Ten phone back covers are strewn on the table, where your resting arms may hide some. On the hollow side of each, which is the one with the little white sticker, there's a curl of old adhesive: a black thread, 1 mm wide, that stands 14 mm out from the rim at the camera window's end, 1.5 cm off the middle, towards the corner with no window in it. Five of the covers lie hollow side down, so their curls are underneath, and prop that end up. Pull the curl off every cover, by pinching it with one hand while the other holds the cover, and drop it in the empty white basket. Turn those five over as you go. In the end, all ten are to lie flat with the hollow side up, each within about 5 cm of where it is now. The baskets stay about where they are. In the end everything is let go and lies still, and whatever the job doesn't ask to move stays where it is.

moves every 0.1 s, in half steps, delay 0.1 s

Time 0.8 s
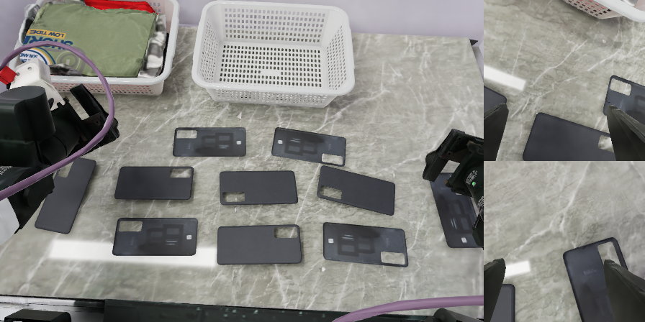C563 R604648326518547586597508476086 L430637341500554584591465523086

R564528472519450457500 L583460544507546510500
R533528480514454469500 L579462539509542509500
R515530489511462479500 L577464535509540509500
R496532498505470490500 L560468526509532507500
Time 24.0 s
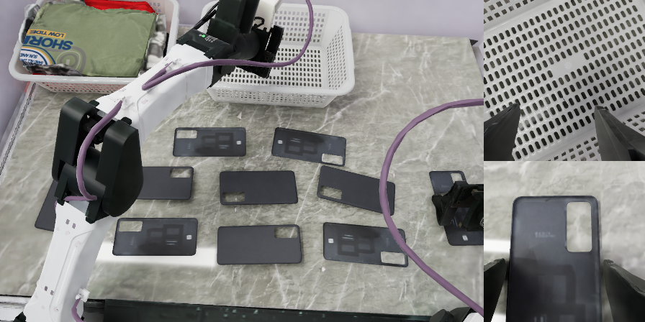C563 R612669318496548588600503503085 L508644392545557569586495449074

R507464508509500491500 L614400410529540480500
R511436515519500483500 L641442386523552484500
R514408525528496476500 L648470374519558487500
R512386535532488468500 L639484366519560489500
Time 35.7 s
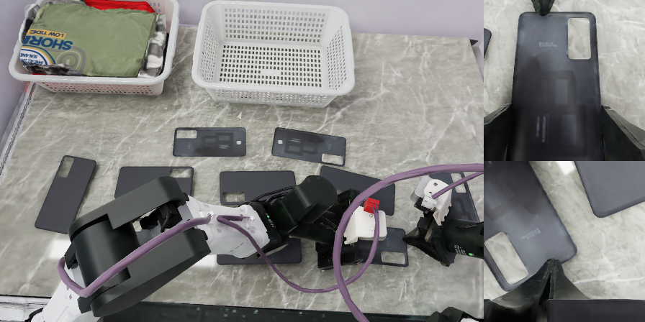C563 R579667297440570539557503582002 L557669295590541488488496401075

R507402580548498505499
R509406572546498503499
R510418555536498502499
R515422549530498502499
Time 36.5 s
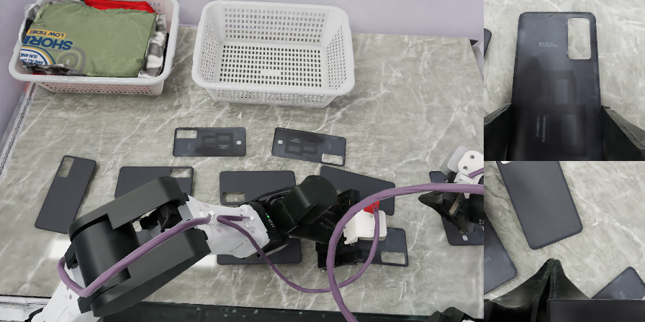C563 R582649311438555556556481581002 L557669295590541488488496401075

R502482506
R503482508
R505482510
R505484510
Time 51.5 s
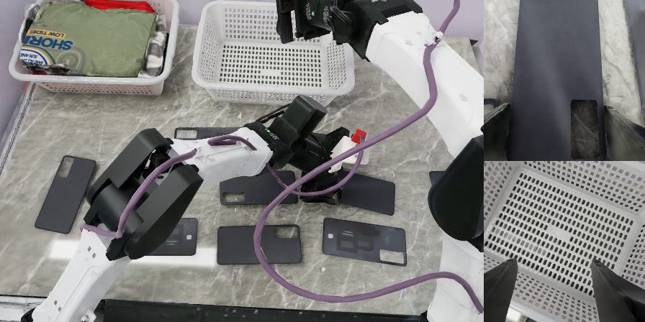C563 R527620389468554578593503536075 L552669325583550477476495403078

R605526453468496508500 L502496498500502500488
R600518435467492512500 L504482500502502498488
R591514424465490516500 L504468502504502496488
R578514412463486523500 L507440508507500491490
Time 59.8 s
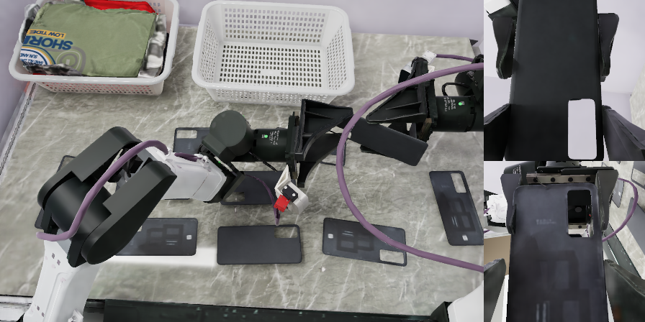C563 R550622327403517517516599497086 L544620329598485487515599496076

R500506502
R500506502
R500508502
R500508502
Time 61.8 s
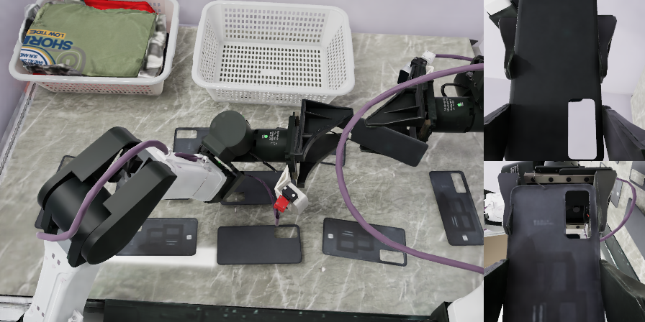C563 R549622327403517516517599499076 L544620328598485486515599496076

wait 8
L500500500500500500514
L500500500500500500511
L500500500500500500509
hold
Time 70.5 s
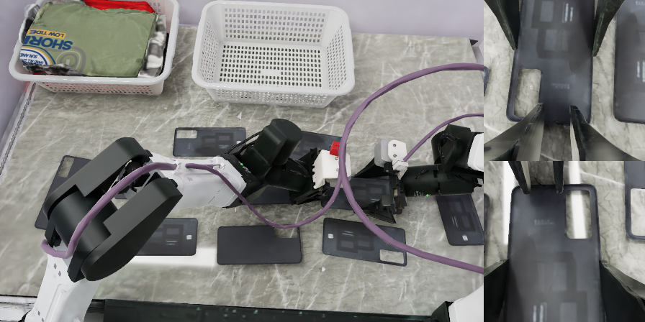C563 R558669321412546511512499599076 L546666320590543494494500400024

L490512497
R502502500 L490512497
R502502502 L494506498
L498502498
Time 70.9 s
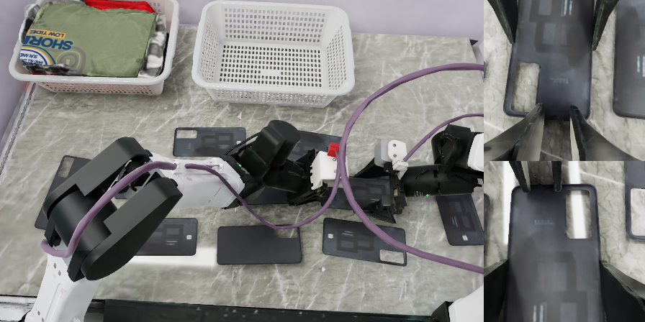C563 R558669321412546511512499599076 L544668320590544494494499400024

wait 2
R502502500
R502502500
hold
R504502502
R502502500
R502502502
R502502500
R502502500
R504502502
R502502502 L500500500500500498476
L500500500500500498476
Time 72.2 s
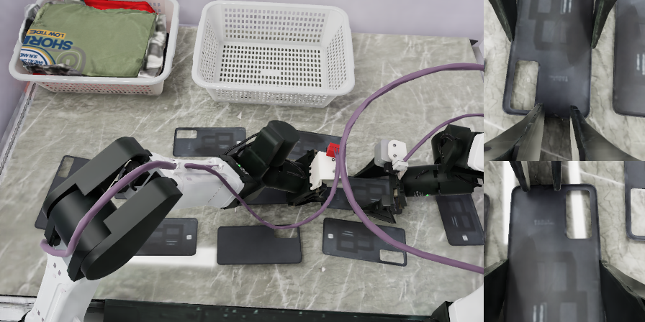C563 R558669321412546511512499599076 L544668320590544494494499400019

R504502502 L500500500500500500486
L500502506
L500500506
L500500506
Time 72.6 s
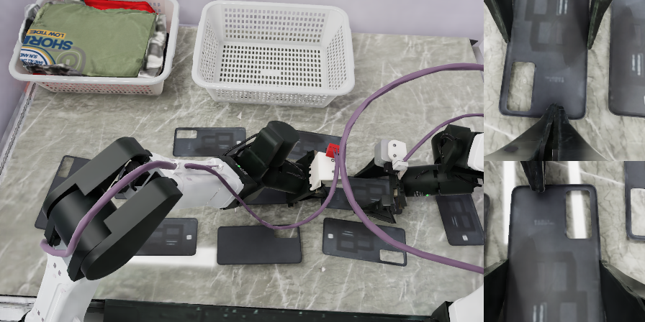C563 R558669321412546511512499599076 L544668319590543493493498400002

L500502506
L500502506
L500500506
L500500504
L500500504
hold
L500500504
L500500504
L500500504
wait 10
L502494504502500498498
L504488504504500496498
L509472507505500492498
L515458511509502487498
L521438513513502483498
L527416516516504477498
L530398522520504473498
L532378526522506468498
L522368533524506468498
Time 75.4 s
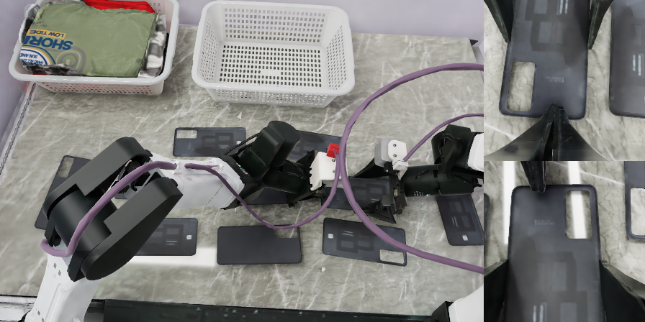C563 R558669321412546511512499599076 L544668319590543493493498400002

L515358539526506466498
L513360537526506466498
L506374532522506468498
L499406512512510477498
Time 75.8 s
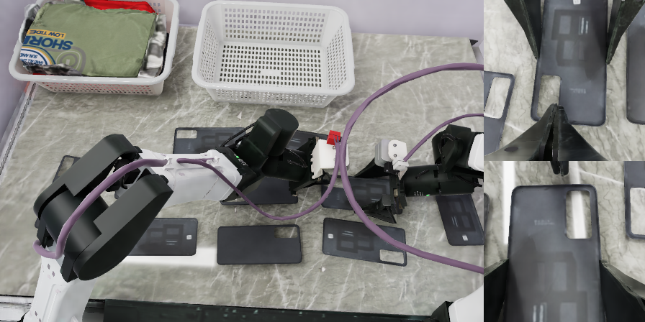C563 R558669321412546511512499599076 L545659325593538498496505400002

L496430496507512483498
L495436490505514486498
L495436488505514486498
L499436484503514486498
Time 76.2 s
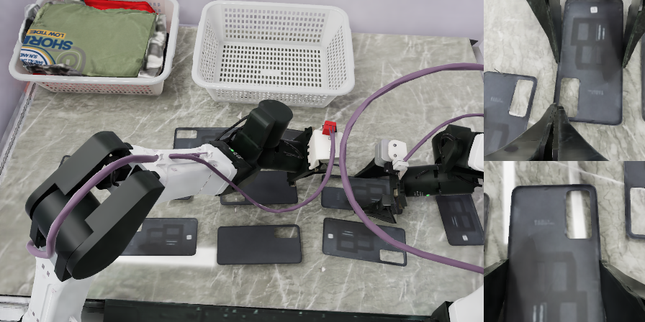C563 R558669321412546511512499599076 L544657329593536501497509400002

L501436480503516486498
L502438478501516486498
L502438476501516486498
L502440476501516486498
L502440476501516486498
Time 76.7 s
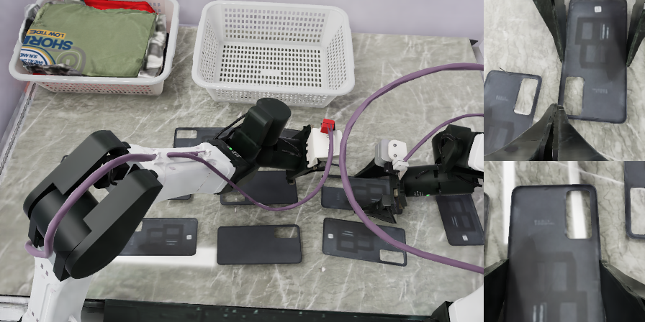C563 R558669321412546511512499599076 L544656329594535501497510401002

L502444478501514488498
L503464480499512492498
L501490482496510496498
L501510488494506500498
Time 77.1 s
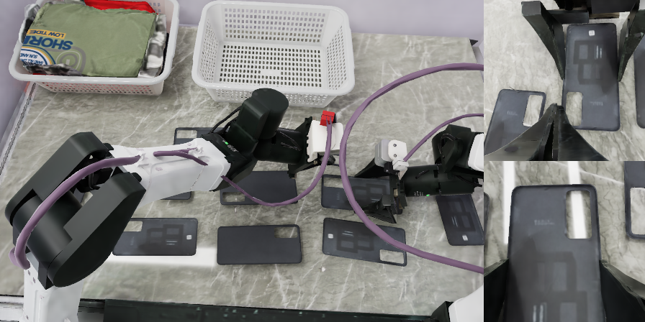C563 R558669321412546511512499599076 L544646328595530497493513401002

L499516492
L498518498
L498518500
L498518500
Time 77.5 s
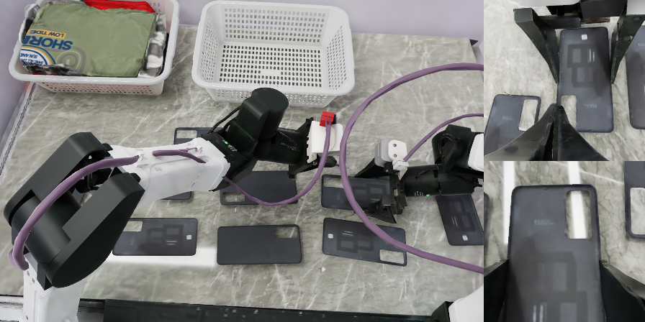C563 R558669321412546511512499599076 L545646326596529495491512401002

L498518500
L498516500
L498516502
L498516502
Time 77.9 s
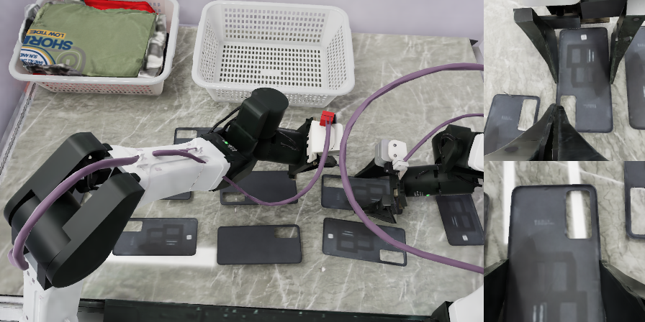C563 R558669321412546511512499599076 L545646326596529495491512401002

L498516502
L498512502
L498508502
hold
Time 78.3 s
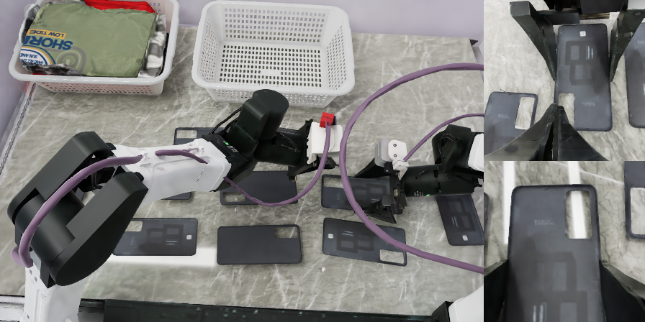C563 R558669321412546511512499599076 L545648326595530494491510401002

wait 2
L497496514502494500498
L494490526502490500498
R502502500500498498514 L486472563500478500498
R502502502500498498511 L480454592500468500498
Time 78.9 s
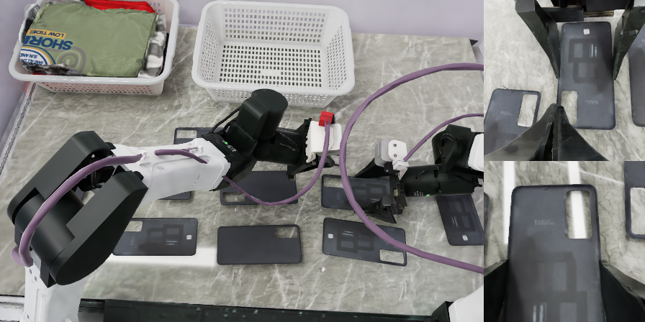C563 R558669321412546511512499599076 L544648328595530497493510401002

R502502502500498498510 L470430626498454498498
R500502504 L464408649498444498498
R501494510506500498500 L452406652492436499498
R503488512510500497500 L442412648486430501498
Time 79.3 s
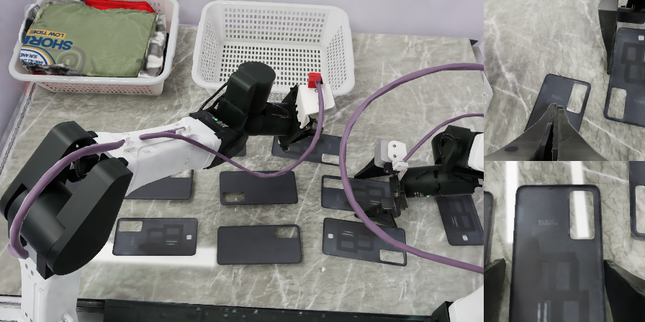C563 R558669320412546510512501599085 L538640346594530517515510402002

R503468520518500495500 L427430635480426503498
R506448528528500494500 L418444628476424506498
R498422534538498493500 L404464621474424506498
R487396539546498499500 L392478618472422506498
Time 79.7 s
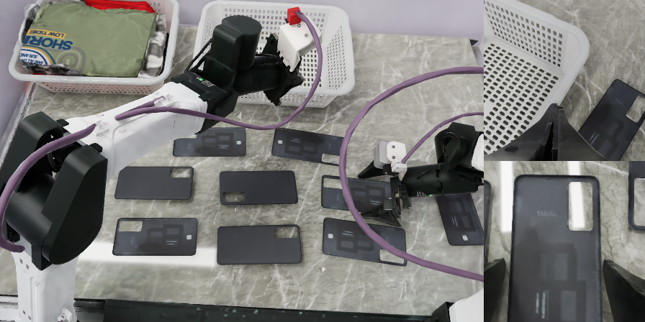C563 R560668320416553511510496599085 L527630367583533546547503412002

R452386535546494503500 L375498613474422508498
R422388529543492507500 L367508607474424508498
R380408510529490512500 L380524594479434509498
R356424498519490517500 L396534585481442509498
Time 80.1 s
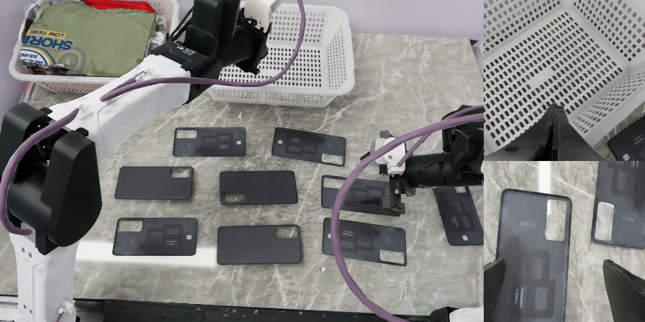C563 R556657323421558518503475597085 L509630384561542567576496435002

R342440479507492522500 L434554567481460511498
R337444467502496526500 L465568552481474511498
R342452447494500530500 L492564535485486509498
R347458430488502535500 L502554524487492509498
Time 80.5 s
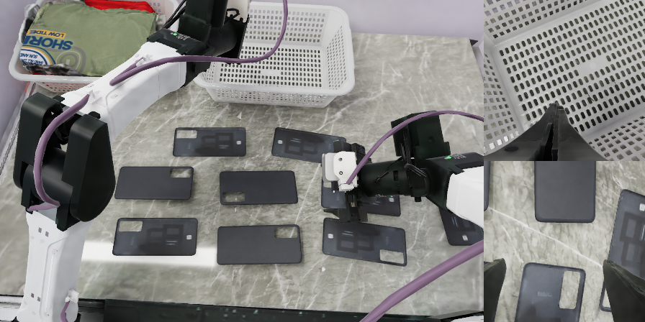C563 R535655316421560513495472596085 L498642394543553573587494452002

R364468421482504537500 L505522514494496504540
R380474420476504536500 L505492512500496502540
R409486436474504530500 L505472508504498500540
R430494451474504526500 L507464510508498497519
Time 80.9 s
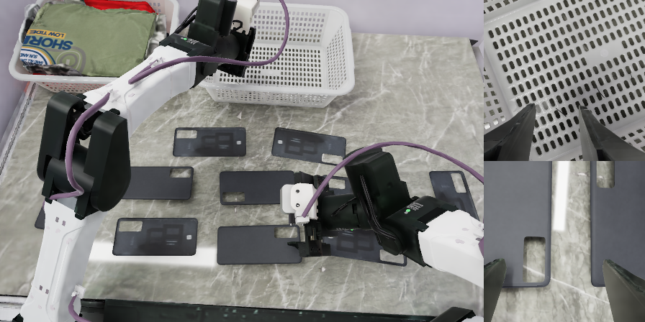C563 R519659302419558509497481598085 L497651395540560569589494454041

R454502473475502520500 L507462510508498497515
R467514480475500514500 L507466510508498497507
R471506486479496513500 L504448506512498497500
R471494486485492515500 L502432500514500495500
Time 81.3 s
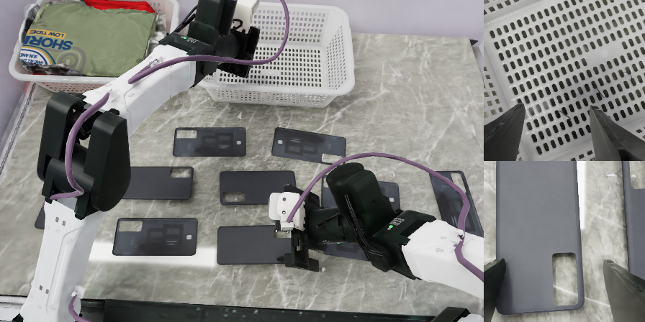C563 R516665297420559507503493600085 L497651395539560569589494454057

R469480488491490519500 L497402490520500493500
R469474488495490518500 L493372480525500488500
R469472490495490518500 L492354476529500486500
R469472490495488518500 L497342486533500484500
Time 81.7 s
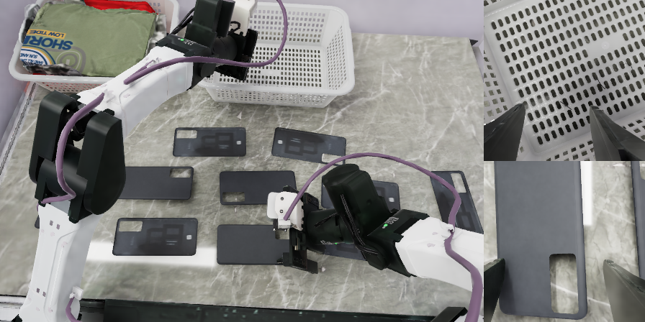C563 R516667297421561506504496600085 L496649393539560569589495455057

R469472488495488520500 L502366496529500486500
R469470490495488520500 L504406500523500490500
R469472488495488518500 L504442500516500493500
R473474488495488516500 L502460498510500495500
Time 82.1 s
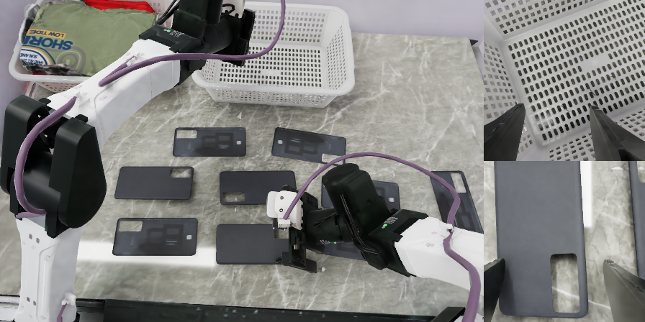C563 R515667297420559506504496600086 L495636392542552575589495454057

R477478488497490514500 L502456498510500495500
R483480489497492510500 L504450500512500495500
R488484495499494508500 L504450500512500495500
R492488497498496506500 L502452500512500495500
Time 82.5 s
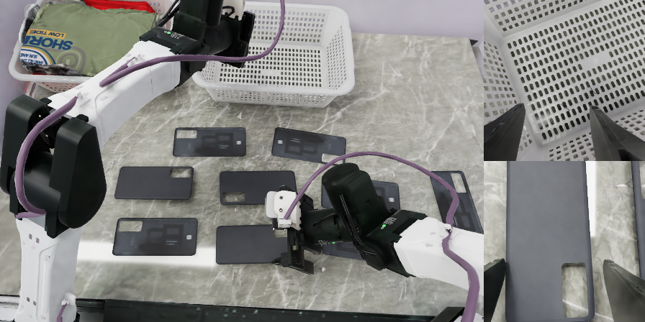C563 R513665296417555502501498600086 L495636392542552575589495454057

R494490500 L502456500510500495500
R496492504 L500468500508500497500
R498496506 L500488502
R500498506 L500508500
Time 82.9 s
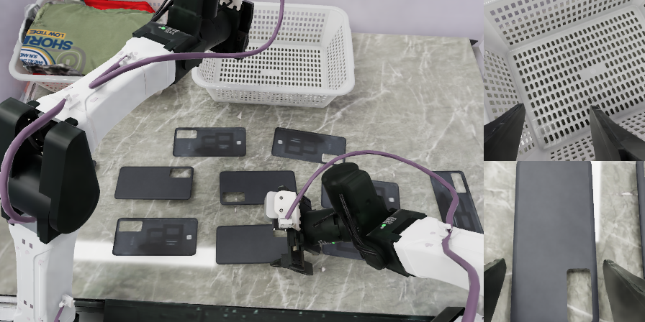C563 R512664295416554500499499600086 L495629392543546578589495454057

R502500504 L500518500
R502500504 L500518500
R502500504 L500516500
L500516500
L500516500
L500516500
L500514500
L500514500
R502504500 L500514500
R502506500500500496500 L500514500
R504514498498500496500 L500514500
R506520496496500494500 L500514500
R508524495493500492500 L500510500
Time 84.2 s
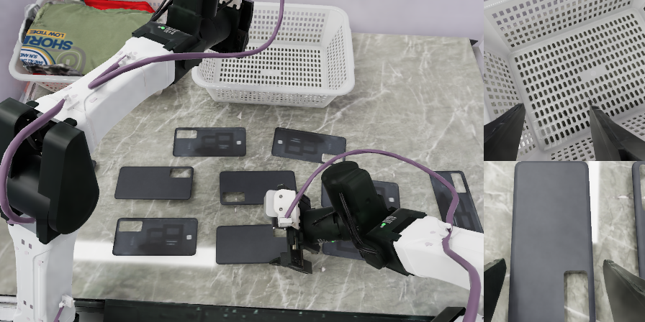C563 R512664296415553500499498600086 L495629392543546578589495454057

R508528493491500493500 L500506498
R508528493491500493500
R507526491493500492500
R507522491494500494500
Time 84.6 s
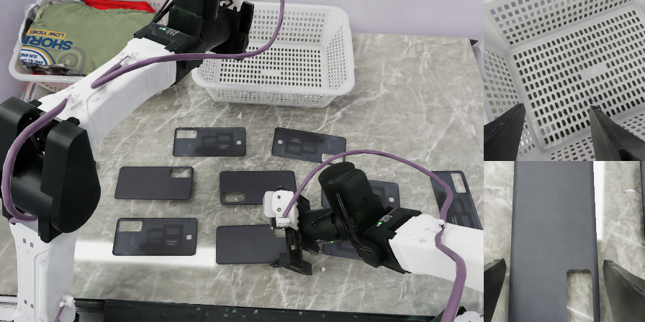C563 R512666295416555499499501600086 L495630392542547577589495454057

R508518493496500494500
R508516495496500494500
R506516494496500494500
R506514494
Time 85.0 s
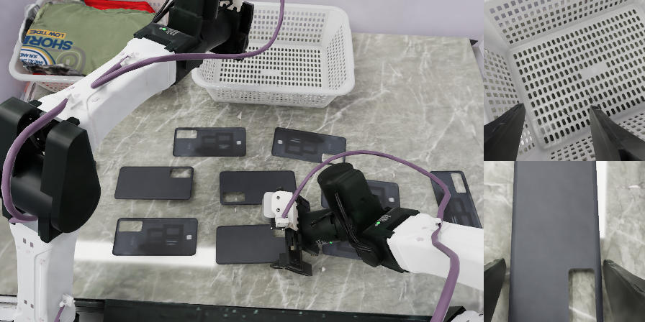C563 R512667295417555498500502600086 L495630392542547577589495454057

R508514493
R508514495
R508512495
R506510496
R504506498
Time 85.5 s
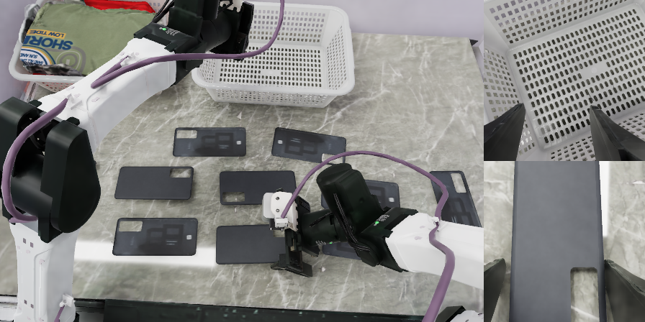C563 R513668294417556497500504600086 L495630392542547577589495454057

R502504500
hold
hold
hold
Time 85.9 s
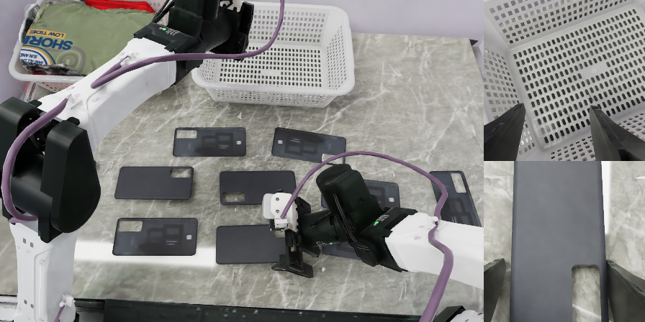C563 R513669294418557497500504600086 L495630392542547577589495454057

hold
L502494498500500494500
L506490496499502490500
R500500500500500500478 L511478487496504476528
R500500500500500500478 L521460481495506462528
R500498500500500502483 L530440468492510444520
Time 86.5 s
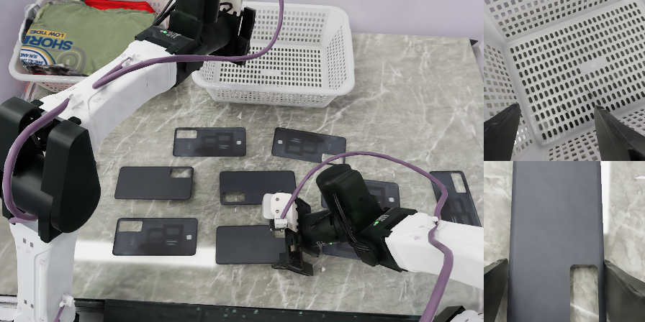C563 R513669294418557498500504600078 L495634390543550575589492454074

R500496500502500502488 L534412464493512432500
R496482504506500506488 L535396456491516426500
R492470507511500507488 L537392451489518423500
R489442513519500515490 L538404441483520425500
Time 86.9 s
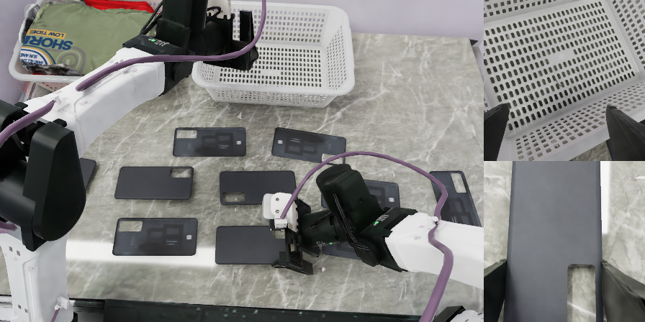C563 R513669294418557498500504600076 L498632384556545570583467454085

R485416521529500520490 L536418433477524427500
R484402529540498525490 L531430426471526430500
R484400533548496525490 L525434420469528432500
R483410541558492524490 L518434415468528436500
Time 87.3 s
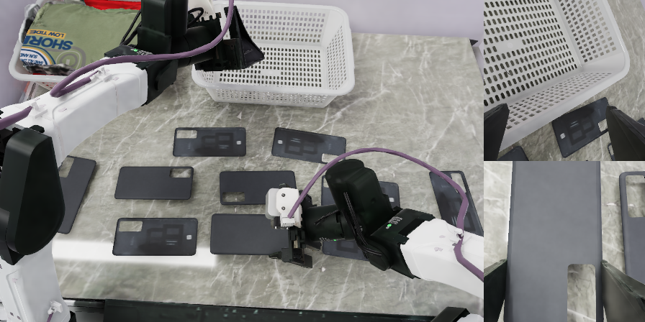C563 R511659297414550504500491600076 L501628375572536559566439457085

R481414547566490524490 L514434409466530438500
R482416553576490525490 L510434405464532442500
R486414557582490525490 L505436401462532444500
R490410553586492522490 L497440398458534449500
